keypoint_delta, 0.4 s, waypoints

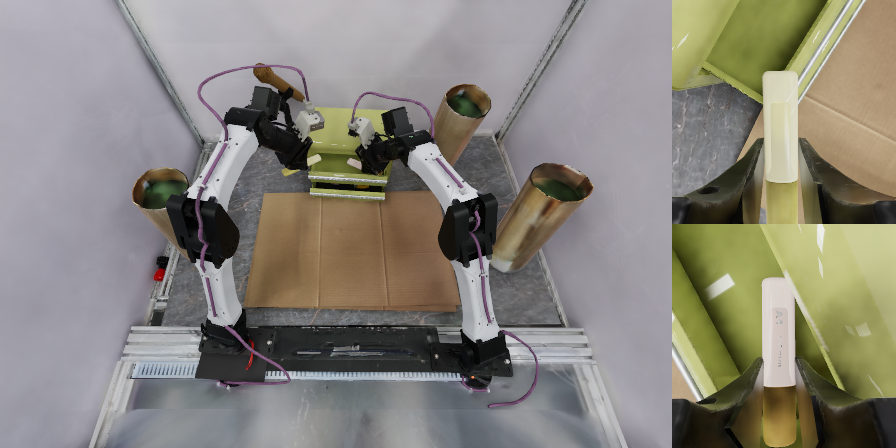R 68 726 617, -59 68 43, 53 -7 85, 23. L -113 651 571, 59 75 31, 46 1 -89, 23. Camera 853, -3 87 49, 100 3 0

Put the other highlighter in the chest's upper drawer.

R494507496506505502501507492 L500500500497500506503500494
